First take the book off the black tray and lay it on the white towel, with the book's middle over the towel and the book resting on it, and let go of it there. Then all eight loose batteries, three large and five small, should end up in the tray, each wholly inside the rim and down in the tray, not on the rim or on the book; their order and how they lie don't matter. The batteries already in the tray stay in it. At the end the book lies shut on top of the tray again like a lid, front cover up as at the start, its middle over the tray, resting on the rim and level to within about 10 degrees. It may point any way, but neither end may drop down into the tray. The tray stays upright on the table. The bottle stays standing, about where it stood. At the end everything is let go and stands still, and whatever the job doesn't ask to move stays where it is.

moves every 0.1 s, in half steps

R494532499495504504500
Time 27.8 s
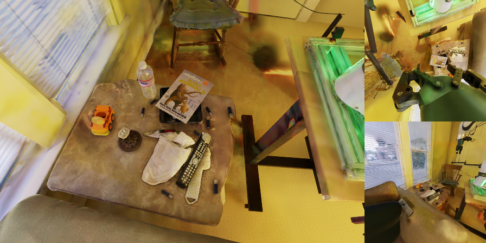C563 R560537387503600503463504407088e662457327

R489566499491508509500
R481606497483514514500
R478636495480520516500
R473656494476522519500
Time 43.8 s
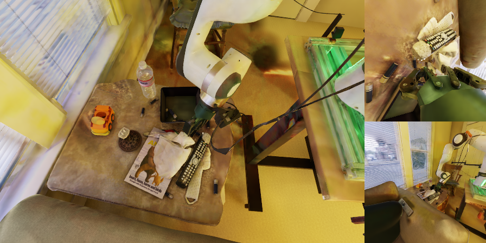C563 R505671317458581460441442444043e554508335

R544368529494496506500
R543362526494498506500
R545368522493498505500
R542400512493498505500
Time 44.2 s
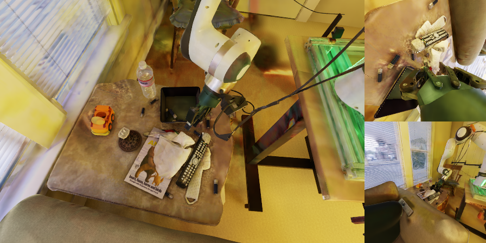C563 R507658322457581460442441444043e559496337

R536430501494498503500
R531454494492498502500
R525468491492496502500
R523474492492496502500
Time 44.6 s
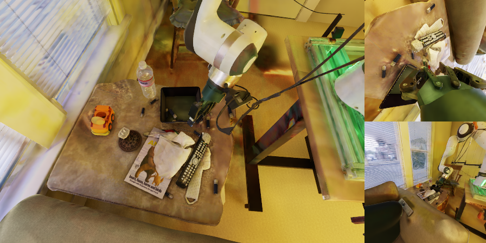C563 R510654323457581460442441444043e562492338

R518474492494498503500e515476506
R515476494494498503500e515478506
R509478496
R505486498
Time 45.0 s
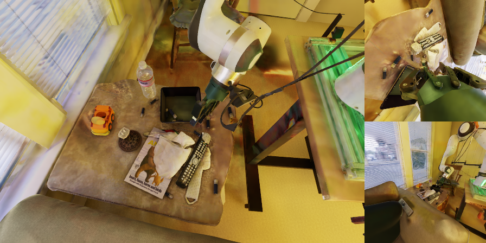C563 R512651322456579457443439445043e563489339

R502494501
hold
R498504499
R498506499
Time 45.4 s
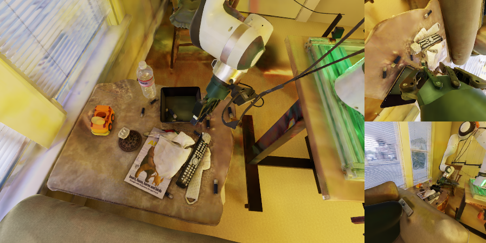C563 R512650322456579457444438445043e564488339

R498506499
R497506501
R497506501
R497506501
R497506501
R497506501
R497506501
R497506501
R497506501
R497506501
R498506499
R498506499
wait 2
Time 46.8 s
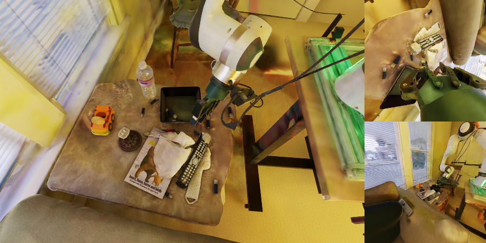C563 R512651322456579457443438445043e563489339

hold
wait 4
R506502489505484496507
R511506476508466490507
R517510461511446483505
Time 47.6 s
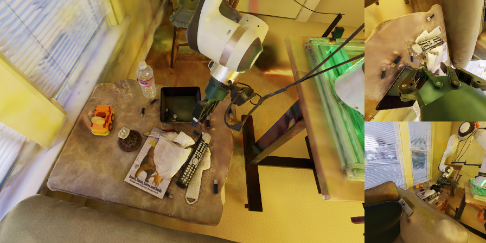C563 R513651320463580453448440439050e563489338

R519514449516434479500
R519516440517428477500
R520520438519426478500
R520522438520426481500
